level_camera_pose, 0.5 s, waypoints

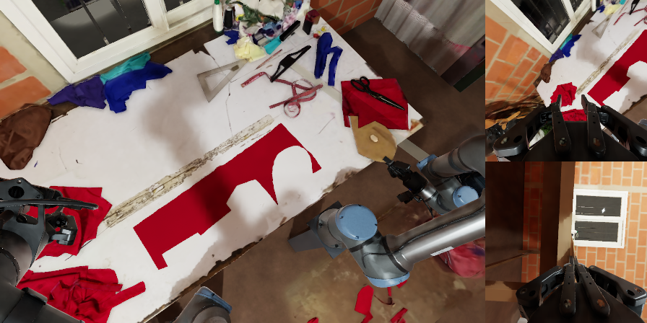R 611 1102 410, -72 1 70, -5 -100 -3, 3. L -355 490 88, -34 81 48, 88 45 -13, 45. Camera 1112, 0 94 34, 100 0 0
R653776353428501570495400497003 L411623272466581548588545487045

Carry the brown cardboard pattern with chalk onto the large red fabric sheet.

R654776346428501570495400497000
